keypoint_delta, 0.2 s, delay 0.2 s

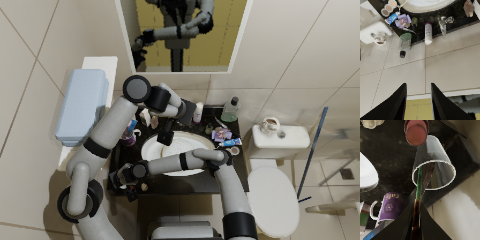R -239 1042 300, -22 92 31, -88 -5 -47, 7. L 19 649 394, 23 89 39, -90 4 43, 28. Camera 1196, 1 87 49, 100 -1 0

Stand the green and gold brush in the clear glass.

R498511499490499494503499502 L500500500496500502504500498
